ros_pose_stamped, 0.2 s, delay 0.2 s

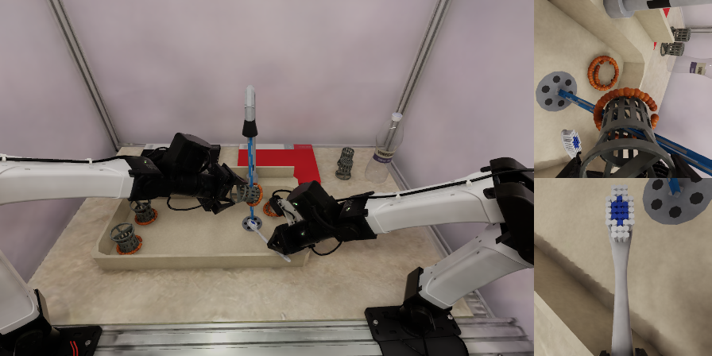R 179 -93 78, 27 61 -74, 50 -75 -43, 12. L 282 -3 167, 40 -69 -61, 31 -52 80, 58. Camera -199 -35 638, 75 -7 -66, -7 -100 2
right_pose: {position: {x: 0.1792, y: -0.0930, z: 0.0776}, orientation: {x: -0.911, y: -0.206, z: -0.215, w: 0.286}}
right_gripper: {position: 0.0122}
left_pose: {position: {x: 0.2822, y: -0.0033, z: 0.1667}, orientation: {x: 0.865, y: 0.236, z: 0.114, w: 0.429}}
left_gripper: {position: 0.0580}

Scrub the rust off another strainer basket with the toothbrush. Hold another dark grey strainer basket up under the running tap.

right_pose: {position: {x: 0.2077, y: -0.0692, z: 0.1075}, orientation: {x: -0.887, y: -0.208, z: -0.249, w: 0.329}}
right_gripper: {position: 0.0000}
left_pose: {position: {x: 0.2848, y: -0.0087, z: 0.1758}, orientation: {x: 0.857, y: 0.232, z: 0.122, w: 0.444}}
left_gripper: {position: 0.0174}
